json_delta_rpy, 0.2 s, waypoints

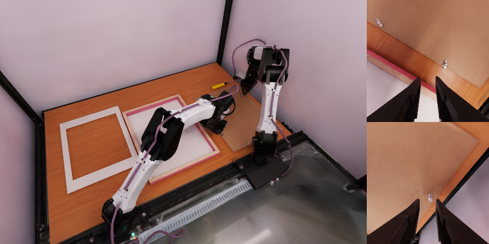R 374 -528 30, -2 3 -100, 41 -91 -4, 28. L 210 -205 50, 21 -26 -94, -86 -50 -6, 26. Camera -250 178 782, 59 -29 -76, -44 -90 0

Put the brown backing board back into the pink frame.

{"right": {"position": {"x": 0.0, "y": -0.5, "z": 6.0}, "rotation": {"roll": -0.9, "pitch": -0.7, "yaw": -1.0}, "grip": 0.31}, "left": {"position": {"x": -14.4, "y": -26.0, "z": -6.9}, "rotation": {"roll": -3.1, "pitch": 1.5, "yaw": -5.9}}}
